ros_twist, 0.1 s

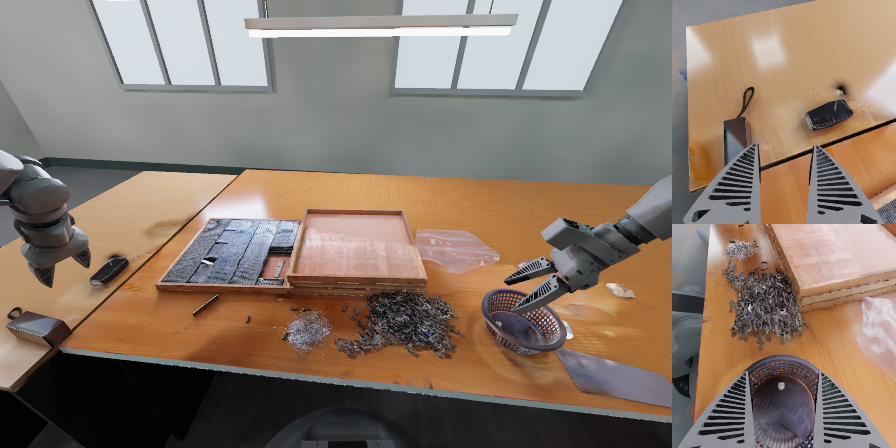R 341 -410 126, 16 48 -86, 95 -31 0, 86. L 401 713 149, 24 46 -85, 88 -47 0, 69. Base. Camera -117 25 630, 84 0 -54, 0 -100 0

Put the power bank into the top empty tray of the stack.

right_twist: {linear: {x: 0.000, y: 0.000, z: 0.000}, angular: {x: 0.00, y: 0.00, z: 0.00}}
right_gripper: {position: 0.086}
left_twist: {linear: {x: -0.319, y: 0.126, z: -0.119}, angular: {x: -0.19, y: 0.07, z: 0.83}}
left_gripper: {position: 0.069}
cmd_vel: {linear: {x: 0.000, y: 0.000}, angular: {z: 0.00}}
